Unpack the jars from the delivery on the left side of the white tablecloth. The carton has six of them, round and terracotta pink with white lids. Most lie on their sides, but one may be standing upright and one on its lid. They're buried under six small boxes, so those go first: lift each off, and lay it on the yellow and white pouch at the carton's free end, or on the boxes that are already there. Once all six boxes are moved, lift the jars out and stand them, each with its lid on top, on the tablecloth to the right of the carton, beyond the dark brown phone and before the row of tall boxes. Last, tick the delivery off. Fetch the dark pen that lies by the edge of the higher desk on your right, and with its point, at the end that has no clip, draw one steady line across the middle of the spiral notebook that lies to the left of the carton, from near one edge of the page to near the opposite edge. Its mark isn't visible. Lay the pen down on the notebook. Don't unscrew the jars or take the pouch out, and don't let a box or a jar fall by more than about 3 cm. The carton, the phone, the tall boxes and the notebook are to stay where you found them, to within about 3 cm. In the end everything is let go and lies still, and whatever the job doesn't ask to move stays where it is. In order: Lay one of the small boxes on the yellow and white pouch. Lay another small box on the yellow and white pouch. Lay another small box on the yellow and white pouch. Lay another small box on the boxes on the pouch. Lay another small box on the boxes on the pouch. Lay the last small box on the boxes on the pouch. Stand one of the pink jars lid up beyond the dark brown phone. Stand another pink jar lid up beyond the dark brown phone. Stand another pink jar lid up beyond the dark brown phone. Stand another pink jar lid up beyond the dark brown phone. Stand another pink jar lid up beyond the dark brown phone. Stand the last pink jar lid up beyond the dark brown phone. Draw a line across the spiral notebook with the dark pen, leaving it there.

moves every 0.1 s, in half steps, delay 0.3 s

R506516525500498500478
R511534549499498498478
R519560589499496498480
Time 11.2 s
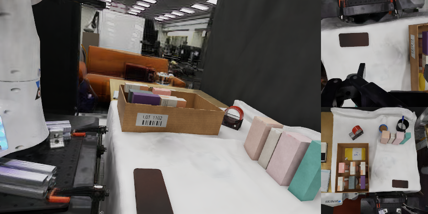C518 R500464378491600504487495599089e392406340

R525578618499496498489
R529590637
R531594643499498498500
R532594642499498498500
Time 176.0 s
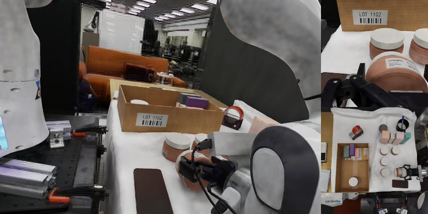C518 R538567364475528593596501526089e503451348

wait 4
R499484498495496496500
R496466498494492490500
R492446498488480479500
R488432500481470469500
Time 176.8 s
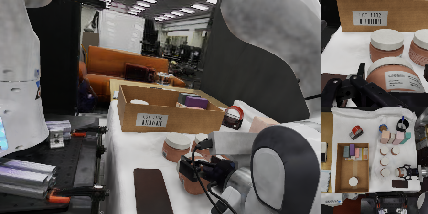C518 R538566365474528593596501527089e503451348

R486440504477458458500
R486452508473450451500
R486472508472446447500
R486488508471444445500
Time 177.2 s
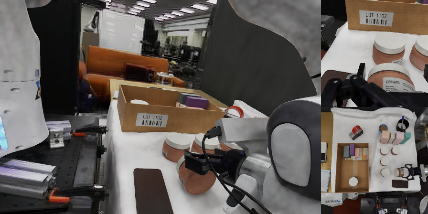C518 R538559362468536588593495536089e500444350

R486496504474442446500
R487498501474442446500
R487498498475442447500
R487496498477440446500
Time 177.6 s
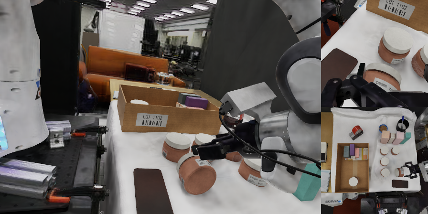C518 R539554362458558570576481562089e493433359

R485492498477440446500
R485492498477440446500
R483490499478440448500
R481488500476438449500
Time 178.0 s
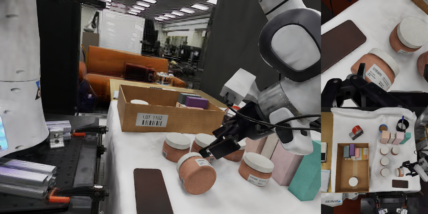C518 R541555361459578546549476584089e484424366

R481488500476438449500
R482488501477438451500
R480494502480444456500
R478500502483448461500
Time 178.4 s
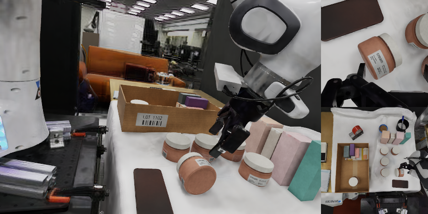C518 R543554359472593522516482597089e473415369

R476512498487456468500
R476522496490462476500
R478518495493474485500
R482512497496482493500
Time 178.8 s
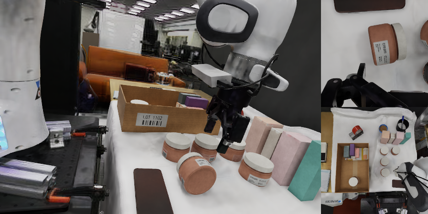C518 R544554359491600504488495599089e464409369

R486504499499488498500
R489502502502490499500
R491500501502492499500
R489500502502492499500
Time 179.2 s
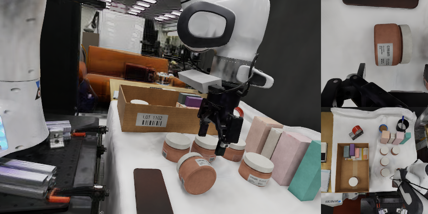C518 R543556359499600499478500598089e462408369

R489500502
R492500502
R495500503
hold
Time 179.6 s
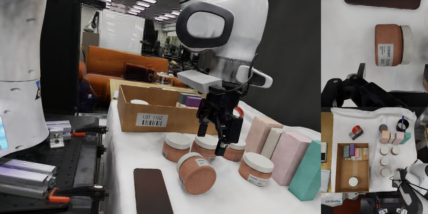C518 R542556358500600499475501597089e461408369

hold
hold
hold
hold
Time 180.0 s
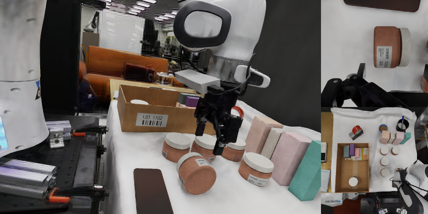C518 R541556359500600500473500596089e461407368

hold
R501522497
R498542497498498501500
R495564496
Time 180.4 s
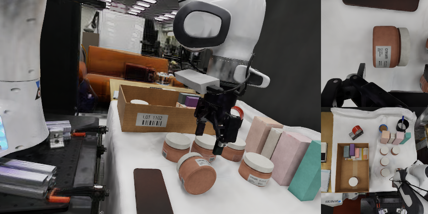C518 R541556359500600500474500596089e461407369

R494582494
R495588489495498503500
R495588489
R503566489
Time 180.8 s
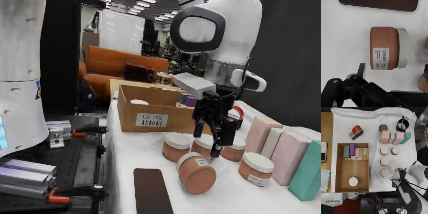C518 R540559360501600502473499596089e463409370

R510544494
R514526496
R514518501
R513516502
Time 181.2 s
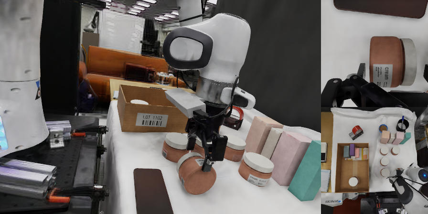C518 R538569359500600500473500596089e469413373

R512516500
R508516498
R505512497
R502508499
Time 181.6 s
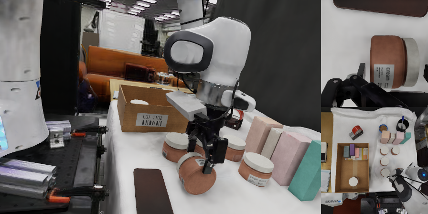C518 R538570359500600500473500596089e470414373

hold
hold
hold
R498496501
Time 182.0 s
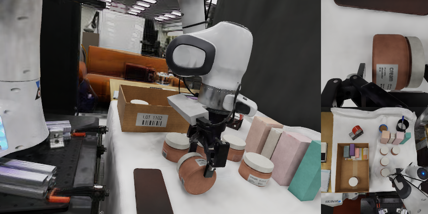C518 R539572358499600499473500596089e472416374

R498496501
R498496501
R498496501
R498496501
R498496501
R498496501
R498496501502500499460
R498496501502500499460
R498496501502500499460
R498496501500498500460
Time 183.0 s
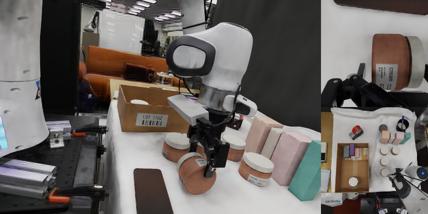C518 R540572359499600499473501596088e473416374

R497498499500498500460
R498498501500498500460
R498498501500498500460
hold
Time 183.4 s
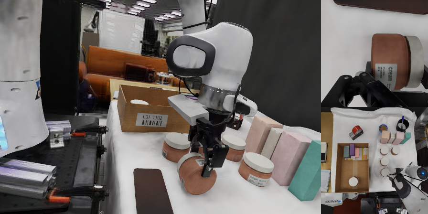C518 R540572359500600499473500596070e473416374

hold
hold
hold
R488486500505500501490
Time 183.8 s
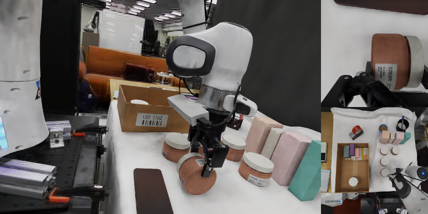C518 R540572359499600499472500596070e472416374

R478474499514500503490
R478468502530502507490
R480464505547502511490
R495466510563502515490
R508470514571504517490
R523476519577504519490
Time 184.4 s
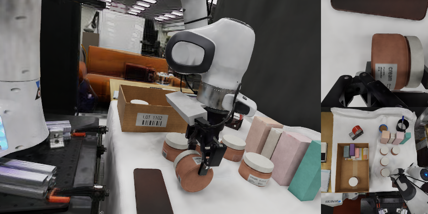C518 R536570359497600507472493596070e471414369

R531486524577504519490
R533496527576502522490
R530510526575502523490
R529522525570500523490
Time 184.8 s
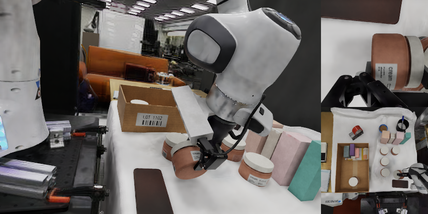C518 R534564361488590542475456587070e473412357

R528528523567500522490
R526542519556500520490
R524552516546500519490
R517562513530500515490
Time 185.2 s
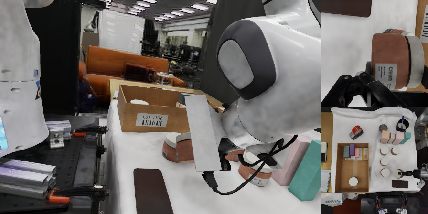C518 R536559364481566573481425563070e481419347

R509566511519500512490
R502564511511500510490
R496558509508500509490
R498544508507500508490
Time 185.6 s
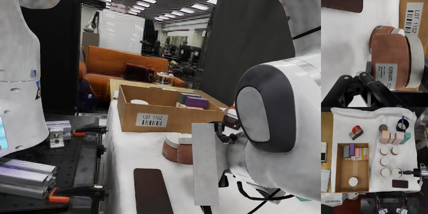C518 R538563365478549585485413546070e491430340

R500532507505502509490
R503524505505502509490
R503520505505502509490
R501520506505502509490
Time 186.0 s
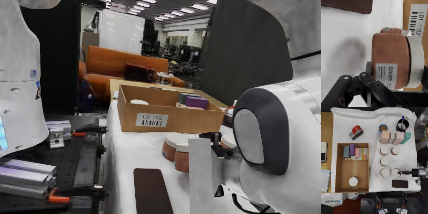C518 R537568365477547585485412544070e494435339

R500522507505502509490
R499522505502502508490
R500516504501502506490
R501508502
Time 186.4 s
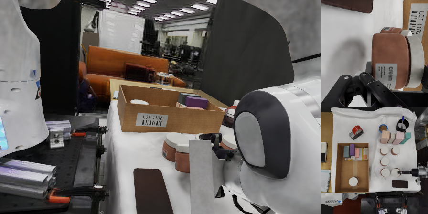C518 R537568365477546586485411544070e495436339

hold
R504494500
R502492499
R500494500
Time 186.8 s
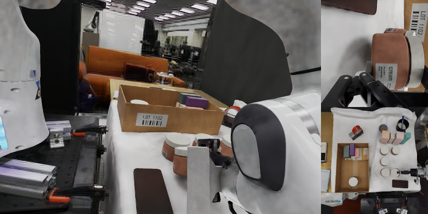C518 R537572366476544587488410542070e497440339

R497494499
R496496500
R496496500
R496496500
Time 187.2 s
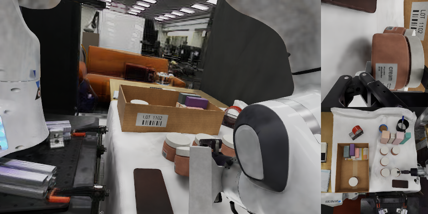C518 R538572366476544587489410542070e497440339

R496496500
R496496500
R496496500500500500519
R496496500500500500519
R496496500500500500519
R497500499500500500512
hold
R499506498
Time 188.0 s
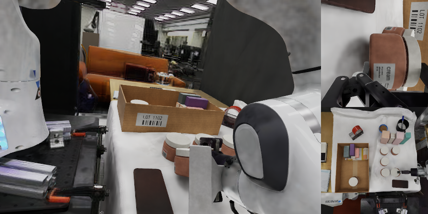C518 R538571366476544587489410542081e497440339

R500506500
R500506500
R500506500
R500506500
R500506500
R500506500
R505506478
R512506455
R516500434
R521496422497498499500
R514450438492498498500
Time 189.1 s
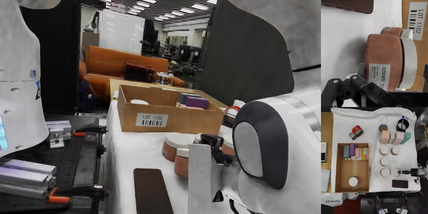C518 R538570365477543587489410542089e496439338

R506408459486498499500
R486374499475496497500
R469348533468496494500
R439378581460496492500
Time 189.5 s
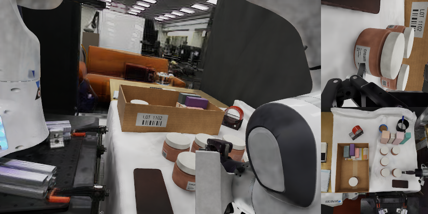C518 R540569357478545587488411543089e496439334

R416416619456498489500
R395456643456500489500
R383482650459500490500
R387492648460502489500
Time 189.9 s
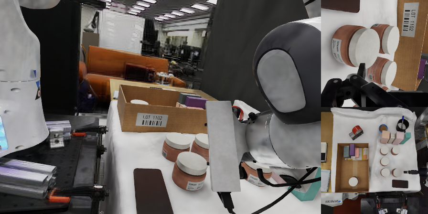C518 R539551360479557579485418555089e483421342

R395492643462504488500
R403490641464504487500
R408488638464506487500
R411488638466506486500
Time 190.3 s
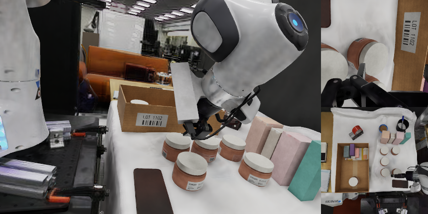C518 R524549384479573565480432571089e464407353

R414488639466504486500
R415490638466504486500
R419490640466504486500
R421492639466504486500
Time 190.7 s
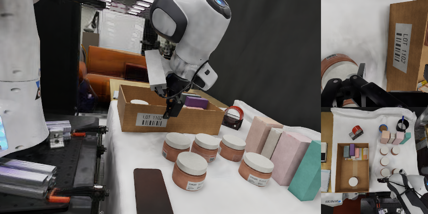C518 R510549406483586549477448583089e450402360

R422494638467502487500
R424498640467502487500
R429502637470504490500
R453506608477504493500
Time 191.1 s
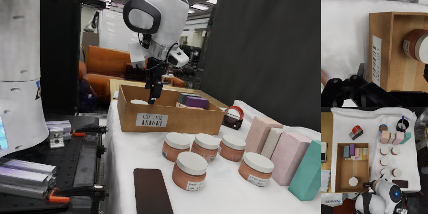C518 R497549428489594532475467591089e442401366

R454512617477504493500
R450516626474504495500
R460532604470504497500
R476544580470504497500
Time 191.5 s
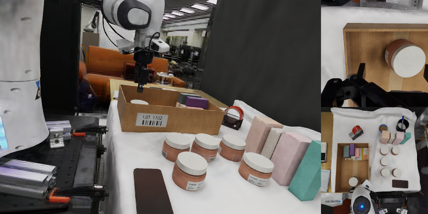C518 R485547446496598517473482595089e440401370

R497542546477504497500
R512536523485502498500
R516524511490502499500
R515514505493500500500
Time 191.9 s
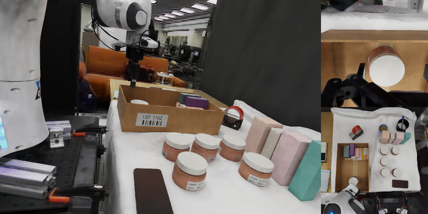C518 R477549459499600505473495596089e443404378

R511508503493500500500
R507504503493500500500
R505504504
R503506505
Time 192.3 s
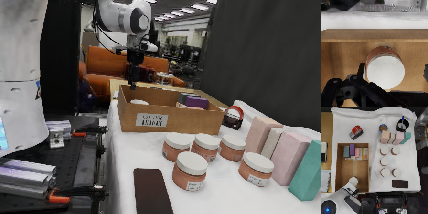C518 R478552461500600502474498597089e446406382

R502506503
R500504500
hold
hold
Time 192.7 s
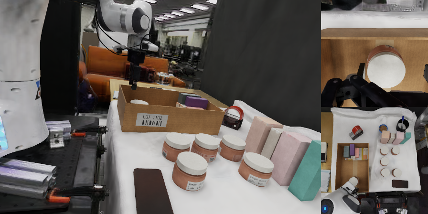C518 R479552462500600500474500597089e446407383

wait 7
R500518500
R502538499
R500558500
R502576503
R501586506
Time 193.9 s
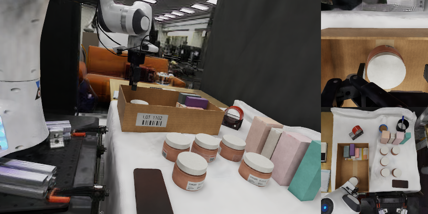C518 R479553461500600499474501597089e447408384

R502590508
R503586510
R503580512
R503558512
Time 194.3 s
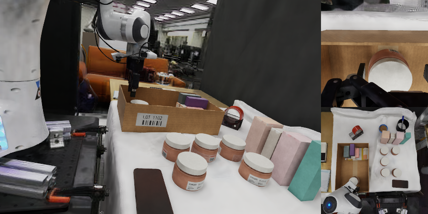C518 R479562460500600498474502597089e450411389

R504536514
R514520515
R525508515
R534506514
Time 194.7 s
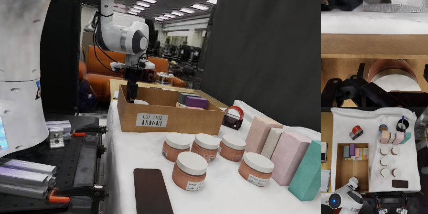C518 R478571460500600498474502597089e453416394

R538508512
R538510509
R539512507
R541512506
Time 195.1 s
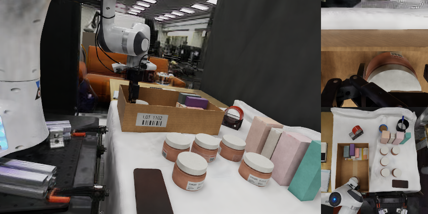C518 R481571461500600499475501597089e454417396

R541510506
R531510505
R518510503
R510512501500496504500
